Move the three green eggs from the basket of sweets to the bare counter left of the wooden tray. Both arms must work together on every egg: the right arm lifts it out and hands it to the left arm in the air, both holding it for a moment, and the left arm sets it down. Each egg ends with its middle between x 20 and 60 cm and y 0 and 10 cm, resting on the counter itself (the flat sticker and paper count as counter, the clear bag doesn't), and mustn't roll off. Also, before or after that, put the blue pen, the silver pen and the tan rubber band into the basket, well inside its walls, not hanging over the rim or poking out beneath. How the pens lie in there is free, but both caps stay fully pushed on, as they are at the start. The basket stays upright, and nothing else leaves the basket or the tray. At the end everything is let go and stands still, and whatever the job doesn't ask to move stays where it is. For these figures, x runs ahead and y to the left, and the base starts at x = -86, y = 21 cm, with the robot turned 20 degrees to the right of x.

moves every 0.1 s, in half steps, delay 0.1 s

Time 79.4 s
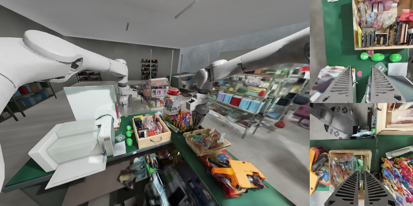C525 R575597372508600502464501593013e602492295 L443598406495599513533514406057e436492314 E500524

R496496502
R496496502
R496496502
R496498502
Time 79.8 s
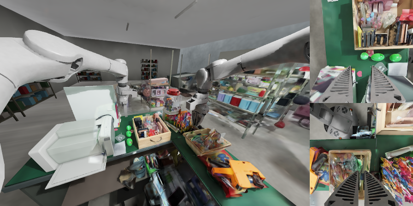C525 R575597372508600503464500593013e602492295 L443598406495599513533514406057e436492314 E500524

hold
hold
hold
hold
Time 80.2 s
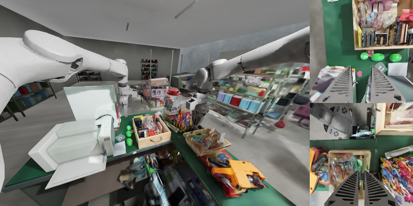C525 R574597372508600503464500593013e602492295 L443598406495599513533514406057e436492314 E500524

hold
hold
hold
hold
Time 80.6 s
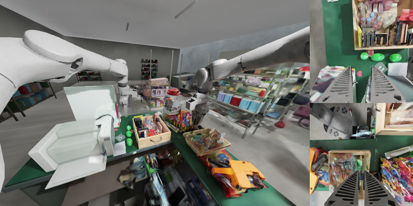C525 R574597373508600503464500593013e602492295 L443598406495599513533514406057e436492314 E500524

done
